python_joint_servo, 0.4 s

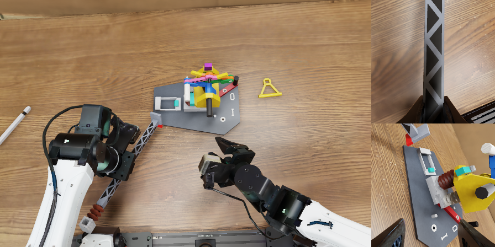R joints 54 59 15 16 19 -40, 232 -29 127, 76 49 -43, 62 -36 70, 48. L joints -5 69 52 -69 10 14, 193 200 132, 6 -19 -98, -37 -92 15, 16. Camera 34 27 900, 33 2 -94, -4 -100 -4
right.servo_j([0.939, 1.037, 0.261, 0.276, 0.336, -0.704])
right.gripper.move(0.048)
left.servo_j([-0.086, 1.204, 0.916, -1.207, 0.180, 0.247])
left.gripper.move(0.016)

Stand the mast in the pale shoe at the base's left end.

right.servo_j([0.952, 1.464, 0.271, 0.799, 0.173, -1.012])
left.servo_j([-0.086, 1.204, 0.916, -1.208, 0.179, 0.241])
left.gripper.move(0.000)
